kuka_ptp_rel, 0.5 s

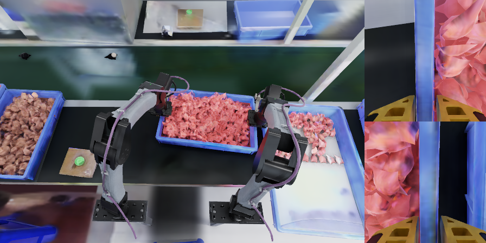R joints -17 102 72 -44 -3 -10, 366 -337 71, 27 -3 -96, -13 -99 0, 15. L joints -21 116 92 -53 -4 -14, 412 80 74, 24 -3 -97, -12 -99 0, 15. Camera -84 -27 894, 48 2 -88, 2 -100 -1

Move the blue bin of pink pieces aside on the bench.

R: PTP_REL {A1 -0.15, A2 0.38, A3 -0.80, A4 0.37, A5 -0.17, A6 0.03}
R: GRIP(0.0)
L: PTP_REL {A1 0.15, A2 0.35, A3 -0.34, A4 0.34, A5 0.54, A6 0.10}
L: GRIP(0.0)
